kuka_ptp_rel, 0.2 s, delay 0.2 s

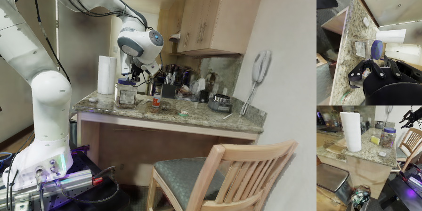R joints -11 -32 -6 -150 58 113 -19, 428 61 209, 34 74 -58, 27 52 81, 45. Camera -199 -658 336, 75 60 -28, 65 -75 15

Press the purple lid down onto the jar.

PTP_REL {A1 -0.43, A2 -0.04, A3 -1.08, A4 -0.11, A5 -0.03, A6 -1.04, A7 -0.52}
GRIP(44.8)
